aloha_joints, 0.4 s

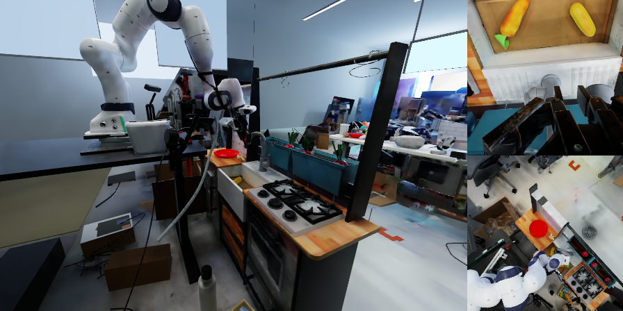R joints -31 45 8 -120 -18 181 -5, 582 -198 251, 30 -1 -95, 5 100 0, 26. Camera 147 -1038 488, 37 88 -29, 92 -39 0
[-0.541, 0.780, 0.138, -2.101, -0.317, 3.160, -0.094, 0.30]

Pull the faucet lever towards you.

[-0.780, 0.849, 0.299, -2.018, -0.357, 3.117, -0.265, 0.30]
